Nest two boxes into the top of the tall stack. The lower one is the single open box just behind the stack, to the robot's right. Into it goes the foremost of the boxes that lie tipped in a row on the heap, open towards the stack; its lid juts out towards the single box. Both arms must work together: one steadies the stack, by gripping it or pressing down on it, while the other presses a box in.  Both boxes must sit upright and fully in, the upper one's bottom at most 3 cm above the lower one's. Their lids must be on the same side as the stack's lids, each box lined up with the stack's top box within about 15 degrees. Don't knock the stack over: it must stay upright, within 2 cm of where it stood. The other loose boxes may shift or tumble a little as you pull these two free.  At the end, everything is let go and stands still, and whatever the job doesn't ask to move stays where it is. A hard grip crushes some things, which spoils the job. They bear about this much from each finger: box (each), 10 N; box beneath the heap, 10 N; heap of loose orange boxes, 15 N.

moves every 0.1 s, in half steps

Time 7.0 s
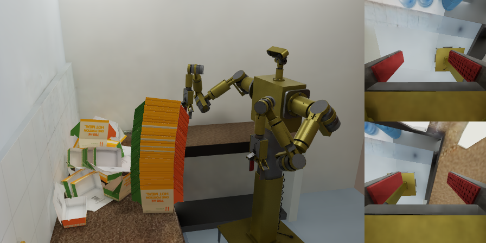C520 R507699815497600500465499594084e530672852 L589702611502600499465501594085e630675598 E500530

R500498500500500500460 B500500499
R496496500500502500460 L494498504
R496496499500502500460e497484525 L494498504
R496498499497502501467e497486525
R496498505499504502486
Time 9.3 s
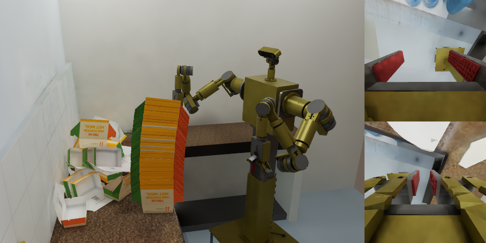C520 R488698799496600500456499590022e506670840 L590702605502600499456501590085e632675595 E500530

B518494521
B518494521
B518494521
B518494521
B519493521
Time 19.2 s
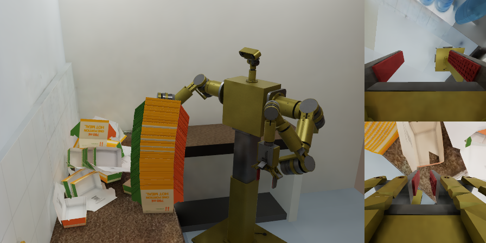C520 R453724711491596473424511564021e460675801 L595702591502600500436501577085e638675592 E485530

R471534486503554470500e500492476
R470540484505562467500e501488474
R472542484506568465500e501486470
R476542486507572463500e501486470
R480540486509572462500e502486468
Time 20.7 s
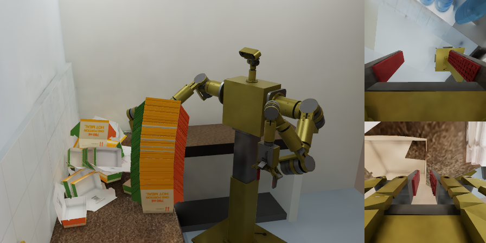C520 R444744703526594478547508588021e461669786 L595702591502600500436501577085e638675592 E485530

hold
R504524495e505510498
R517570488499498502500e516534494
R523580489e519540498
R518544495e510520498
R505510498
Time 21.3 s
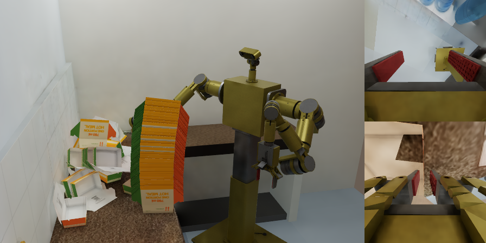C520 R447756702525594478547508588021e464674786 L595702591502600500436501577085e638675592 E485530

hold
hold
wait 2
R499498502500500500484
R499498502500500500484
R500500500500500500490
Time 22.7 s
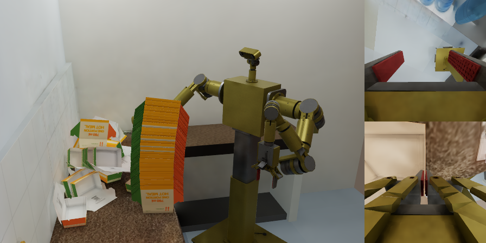C520 R450754703525594477546509588002e464677789 L595702591502600500436501577085e639675592 E485530

R547492536e501532554
R549490541e503530555
R547490540e503526548
R539492534e503520539
R525494523e501510525
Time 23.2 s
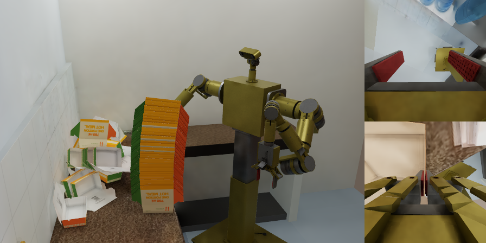C520 R463752712525594477547509588002e464684802 L595702591502600500436501577085e639675592 E485530

R509498509e500504509
hold
hold
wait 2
L475498506500504504500e487498505
L406488524497518516500e452492517
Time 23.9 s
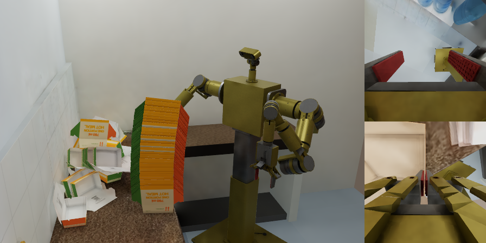C520 R464751713525594477547509588002e464684803 L590702592499600500439500579085e635674593 E485530

L323470550491534529500e409480536
L262442578484546539500e378466554
L237410604474554545500e367450573
L241380622464556547500e372440585
L277366630460554545500e391436587
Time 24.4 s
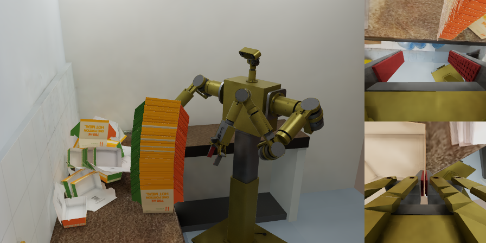C520 R463751713525594477547509588002e464684803 L528680616458590487480505598085e607664608 E485530

L332378619464544538500e421446577
L404418580478526523500e453464551
L467468533492510507500e482484520
L495494506
hold
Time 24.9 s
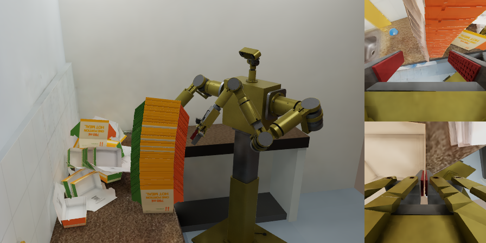C520 R463751713525594477547509588002e465684803 L510666631443581484496516599085e596657618 E485530

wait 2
L488506497499500506500e505518498
L460518490501504521500e520558494
L439528484501506536500e541598493
L441528479500506542500e555616495
L460522481498506537500e559606502
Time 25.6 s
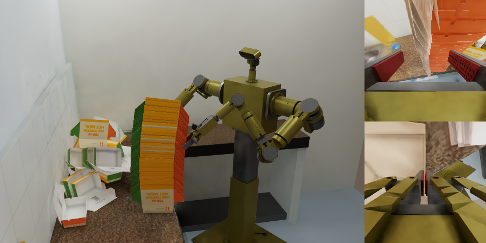C520 R463751713525594477547509588002e465684803 L497670627423562487495516599085e604675617 E485530

L482516487498504523500e542570505
L495510496498502508500e518528504
hold
hold
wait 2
L500498500500500500495
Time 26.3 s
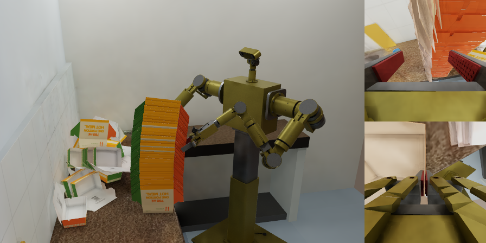C520 R463751713525594477547509588002e465684803 L496672626418556487496516599085e609683618 E485530

L499496502500500500495
L499498502500500500495
L500500500500500500495e503492490
L500500500500500500495e503492490
L501498498500498500495
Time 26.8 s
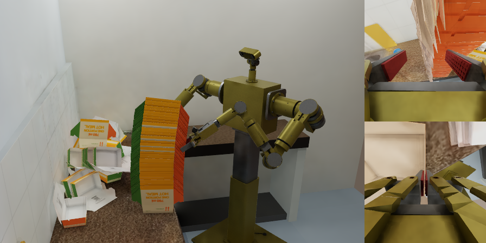C520 R463751713525594477547509588002e465684803 L496671625418556486495517598075e610682617 E485530

L500500500500500500495
L499500502500500500495
L500500500500500500495
L500500500500500500495
L503500499500500500495
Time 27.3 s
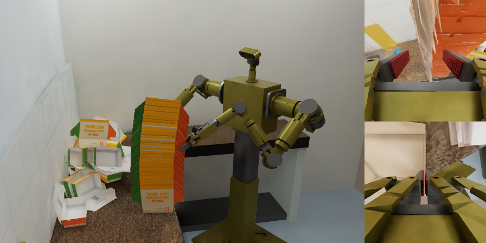C520 R463751713525594477547509588002e464684803 L496671625418556486495517598067e609682617 E485530

L500500500500500500495
R500478500 L500500500500500500495
R502456501 L500500500500500500495
R502430496500502500500 L500500500500500500495
R502414496 L500500500500500500495
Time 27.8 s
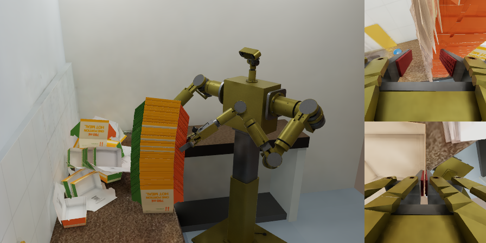C520 R464743714525594478548508588002e463681802 L496671625418556486495517598057e610682617 E485530

R503402493497504501500 L500500500500500500495
R507396490497506501500 L500500500500500500495
R510394489496506503500 L500500500500500500495
R511392485496508503500 L500500500500500500495
R515394483496510500500 L500500500500500500495
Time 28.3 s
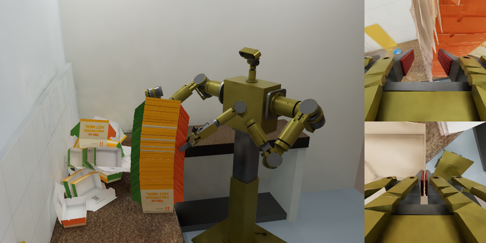C520 R467714712523594475554510584002e458669797 L496671625418556486495517598048e609682617 E485530

R518394482495512502500 L500500500500500500495
R518396480495516502500 L500500500500500500495
R520396476493520501500 L500500500500500500495
R521396475492522503500 L500500500500500500495
R522396473492524503500 L500500500500500500495
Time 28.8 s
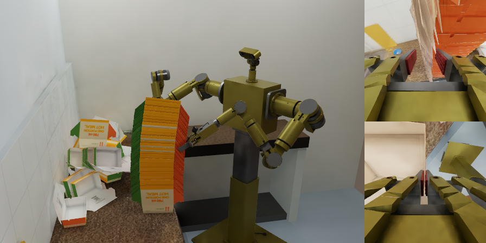C520 R472687706516593466569514571002e457656790 L496671625418556486495517598039e609682617 E485530

R522398468491528505500 L500500500500500500495
R523400467491530505500 L500500500500500500495
R521402466489530504500 L500500500500500500495
R519404465489530504500 L500500500500500500495
R517406464489532504500 L500500500500500500495
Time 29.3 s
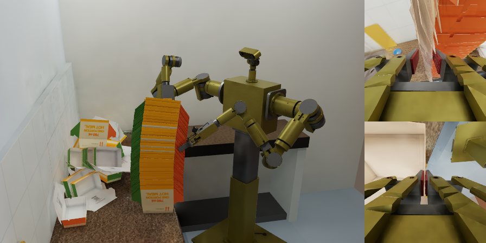C520 R477661698501590456586521546002e458640780 L496671625418556486495517598029e609682617 E485530

R516406461489532504500 L500500500500500500495
R514406458490530502500 L500500500500500500495
R511404454492530503500 L500500500500500500495
R508408455494524504500 L500500500500500500495
R506414459494518504500 L500500500500500500495
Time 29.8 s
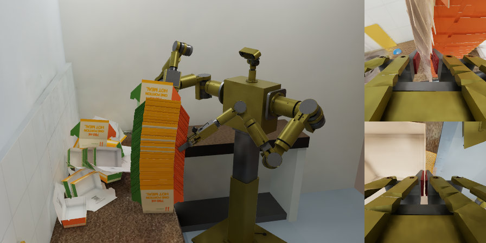C520 R479637687487586451595526520002e466620769 L496671626418556487495517598023e609682617 E485530

R503432466496510500500 L500500500500500500495
R502446472497504501500 L500500500500500500508
R500472487
R502492496
hold
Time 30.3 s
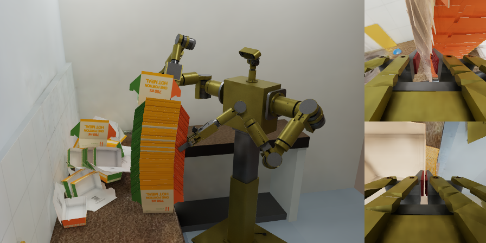C520 R479628682484585450595527516002e471612766 L496671626418556487495517598023e609682617 E485530

hold
R509502477501502498500e511492490
R534508421497508496500e536478466
R558514366494514499500e565468442
R560518347491516505500e583462433
R549516364489516508500e580466443
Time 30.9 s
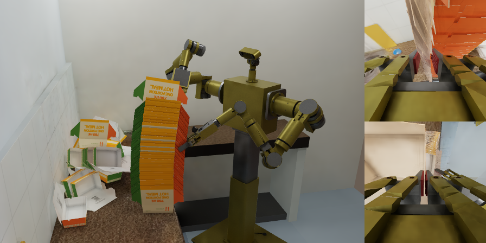C520 R489631654479582447596527504002e483605756 L496671626418556487495517598023e609682617 E485530

R531510413491510509500e557478463
R511502468497504505500e525492485
R503500495
hold
hold
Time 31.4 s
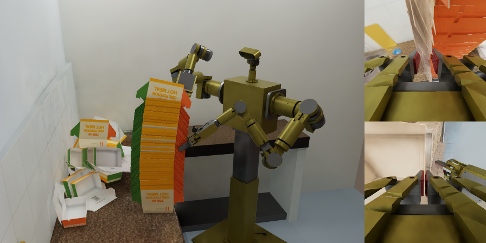C520 R492632646474580446595530500002e490603751 L496671626418556487495517598023e610682617 E485530

hold
R503512499e491510500
R509532495498498499500e483526498
R512538494e481530498
R505522498e492516498
R503506499
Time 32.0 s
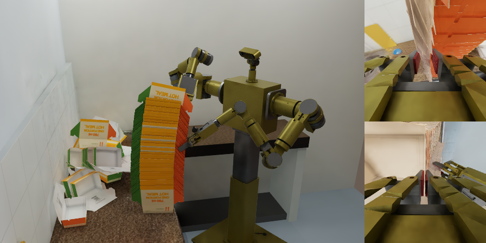C520 R494637646475580445595530500002e488607751 L496671626418556487495517598023e610682617 E485530

hold
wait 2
R496504498503500495500e502498501
R494512495508498488500e506490501
R496514494508498488500e509488500
R499506497503500495500e504494502
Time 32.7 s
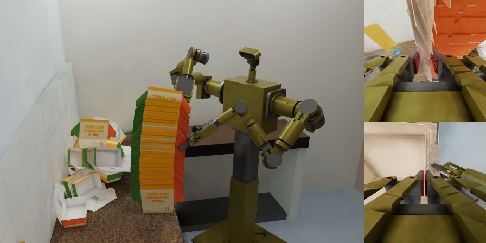C520 R493640645481584448597524502002e489606751 L496671626418556487496516599023e610682617 E485530

hold
hold
hold
hold
R500500500500500500540
R500498500500500500540
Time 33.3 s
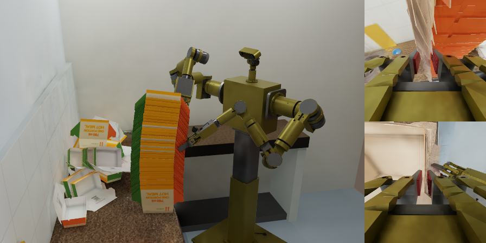C520 R493640645481584448597523502011e489605751 L496671626418556487496516599023e610682617 E485530

R502486505500500500539
R504474511500500500519
R501454516500500500507
R497440521
R470438517
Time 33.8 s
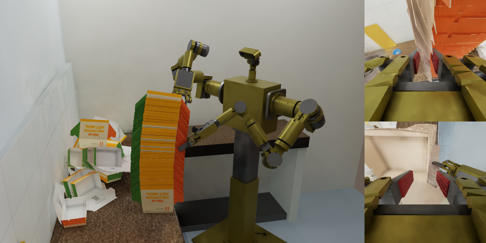C520 R493631648481583448597523502048e491600753 L496671626418556487496516599023e610682617 E485530

R444442511
R464466505
R492490503
hold
hold
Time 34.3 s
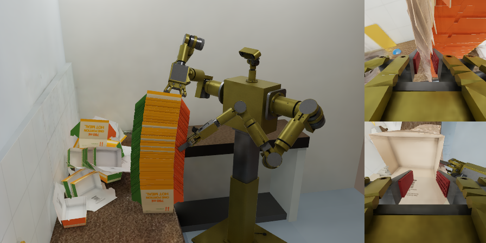C520 R486623650481583448597524502048e494595755 L496671626418556487496516599023e609682617 E485530

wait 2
R481526484497500496500e486520498
R438588453496498489500e455562492
R404644441497496483500e441596489
R421628458498498486500e449584496
R465562485499502493500e475540501
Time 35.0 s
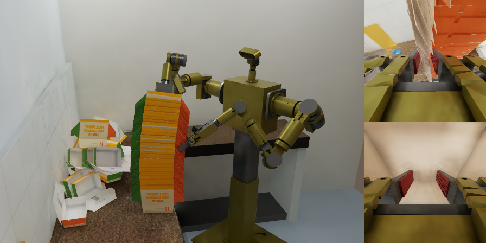C520 R471646639490583445599514503048e484610753 L496671626418556487496516599023e609682617 E485530

R492514498
hold
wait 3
R500502500
R500504500
R500506500
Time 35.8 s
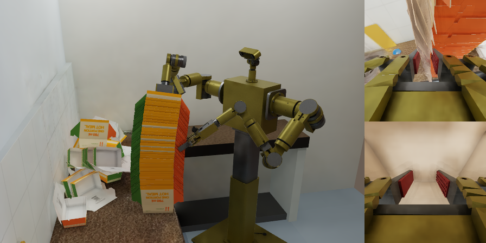C520 R471647639490583445599514503048e483611753 L496671626418556487496516599023e609682617 E485530

hold
R500504500
R500504500
R500506500
R500500500
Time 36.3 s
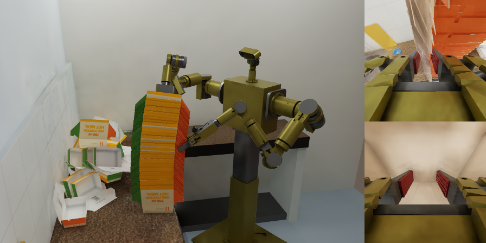C520 R471647638490582444599515504048e483611753 L496671626418556487495516599023e609682617 E485530

R500500500
hold
hold
R500490509500496504500e495506502
R494462535500484513500e484516510
R480428566498472523500e473526516
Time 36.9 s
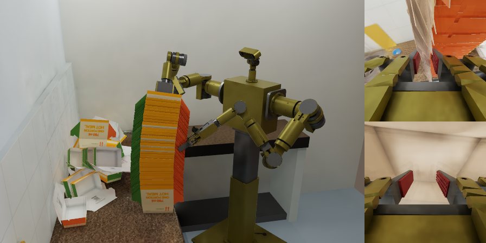C520 R470642644488582444597522512048e481614754 L496671626418556487496517599023e609682617 E485530

R454400591495474529500e468534520
R432398609492482530500e470536521
R429416606491490524500e473536520
R447450574493496514500e482526514
R479482530e493510505
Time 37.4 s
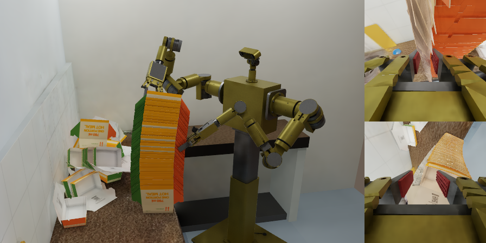C520 R455622668479576438588542521048e474621759 L496671626418556487496517599023e609682617 E485530

R497496505
hold
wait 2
R470550517513504504500e496518500
R420636552540512510500e488544501
R416652564544514510500e486550502
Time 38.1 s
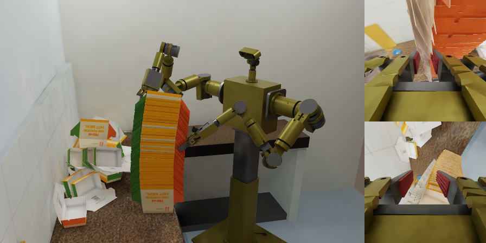C520 R446639674472584453587542524048e473625759 L496671626418556487496517599023e609682617 E485530

R461576535522506504500e492528503
R492516507
hold
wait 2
R487524505505502503500e498512499
R451588523520506509500e494542499
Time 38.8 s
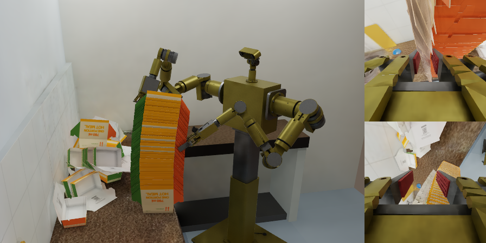C520 R440649678468587462587543526048e472631759 L496671626418556487496517599023e609682617 E485530

R414664550539508516500e490578502
R397718581556506522500e493604505
R399738609568502526500e499620511
R417728622572496526500e506622516
R441696618567490523500e512612521
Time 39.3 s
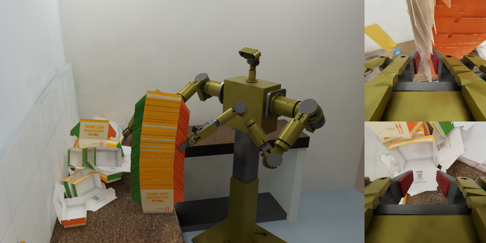C520 R415703703448585511577541549048e472657761 L496671626418556487496517599023e609682617 E485530

R463646595554488517500e514592522
R482586560533490509500e510556516
R495534524512496503500e503524508
R500508504
hold
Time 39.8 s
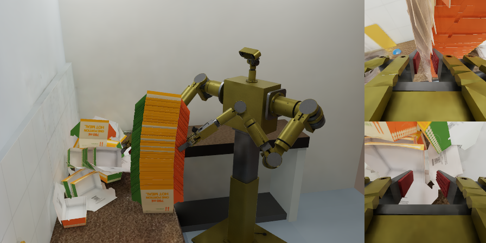C520 R412719713442577524571535561048e473669765 L496671626418556487496517599023e609682617 E485530

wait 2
R480524508e497506507
R447568523e491518524
R442578532e489522528
R471540524e496510513
R494508508
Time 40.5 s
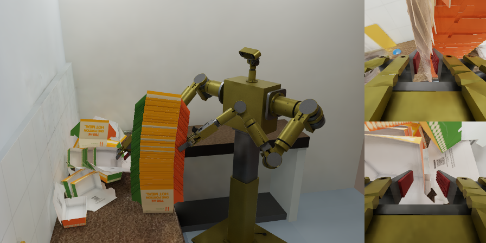C520 R402731718442577524571535561048e472672769 L496671626418556487496517599023e609682617 E485530

hold
hold
hold
hold
R501500498500500500460
R501500498500500500460
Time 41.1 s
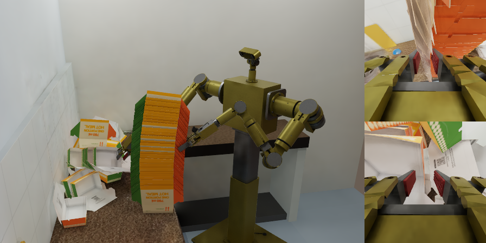C520 R403731718441577524571535561038e472672769 L496671626418556487496517599023e609682617 E485530

R500500500500502500467
R500500500500502500487
hold
hold
hold
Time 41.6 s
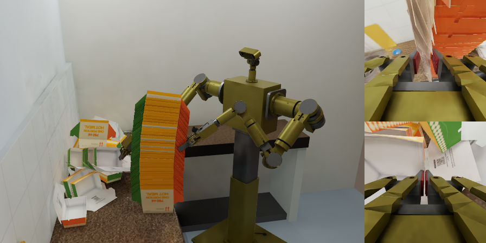C520 R403731718442577525572535561002e472672769 L496671626418556487496517599023e609682617 E485530

R513480495498500499500
R525462490495500497500
R538444485488500497500
R549430481485500495500
R555420478480502495500
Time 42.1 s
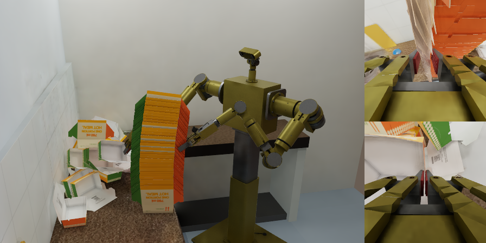C520 R412717714444581518573538557002e471670769 L496671626418556487496517599023e609682617 E485530

R559414475475502492500e503496493
R559412473471502491500
R560414471471502491500
R559412470469502492500
R560410471467502491500
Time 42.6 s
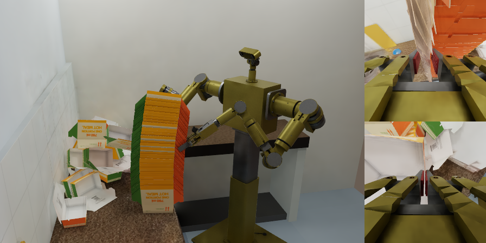C520 R428694708451587496577545545002e472668766 L496671626418556487496517599023e609682617 E485530

R560410471465502490500
R559412469465502490500
R558412468466502488500
R558410468466502488500
R558408466465502490500
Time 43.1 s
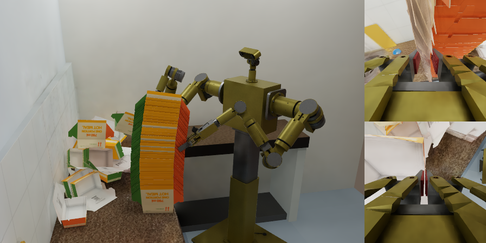C520 R443670700460586469583548527002e476662759 L496671626418556487496517599023e609682617 E485530

R559408464465502490500e505464480
R557408463465502490500e500458487
R552408465467502491500
R553410463470502492500
R556408462471502491500
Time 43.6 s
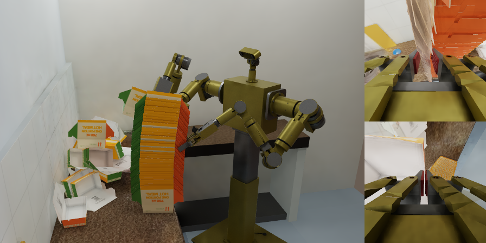C520 R458647691466577445588546511002e479652753 L496671626418556487496517599023e609682617 E485530

R555408460475500492500e501444489
R551408458477500493500e492438498
R541414464484502497500
R540422462488500497500
R533436467493500497500e498438504
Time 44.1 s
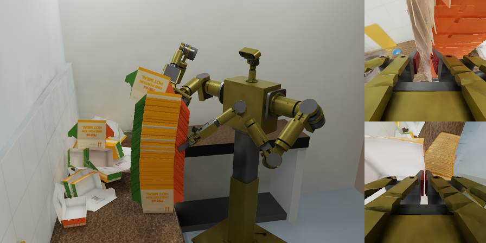C520 R471625680470568433590543503002e482638749 L496671626418556487496517599023e609682617 E485530

R525448474e487440514
R509474491
R504492497
hold
hold
R504496491497500501500e496500503
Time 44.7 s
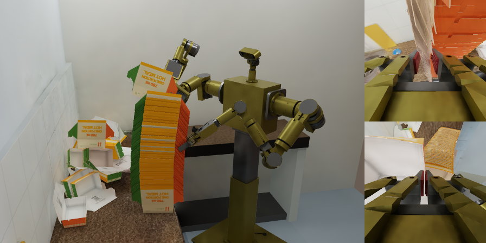C520 R473619678470568433590543502002e480630751 L496671626418556487496517599023e609682617 E485530

R515488469491502500500e489496510
R530482446483502499500e480490519
R547488429481500498500e472486526
R559502424483498494500e470482530
R564522431485496489500e471482533
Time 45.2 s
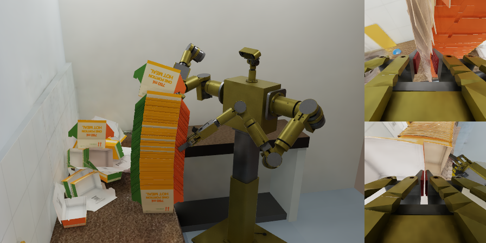C520 R486618661474558423593537496002e475627756 L496671626418556487496517599023e609682617 E485530

R560538444492496485500e475484530
R548542461495498487500e480486524
R528530478497498492500e488492516
R508514493e495498506
hold
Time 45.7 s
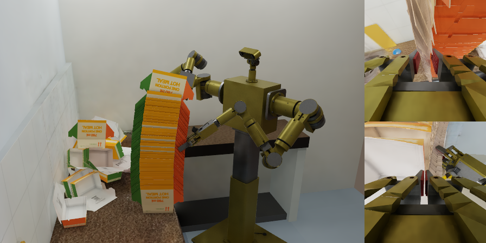C520 R495625654480557420595530497002e471625761 L496671626418556487496517599023e609682617 E485530

hold
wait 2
R502512496e501506498
R504534491501502498500e500522496
R504540491e500526496
R502520496e498514499
